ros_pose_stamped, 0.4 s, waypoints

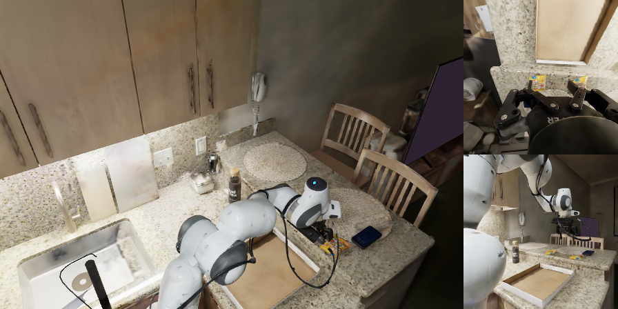R 690 54 279, 26 6 -96, -5 100 5, 88. Camera -152 -501 1354, 48 66 -58, 80 -59 0
pose: {position: {x: 0.6899, y: 0.0543, z: 0.2789}, orientation: {x: -0.021, y: 0.991, z: 0.026, w: 0.131}}
gripper: {position: 0.0876}

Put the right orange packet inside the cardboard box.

pose: {position: {x: 0.8395, y: 0.0369, z: 0.2087}, orientation: {x: -0.041, y: 0.987, z: 0.005, w: 0.152}}
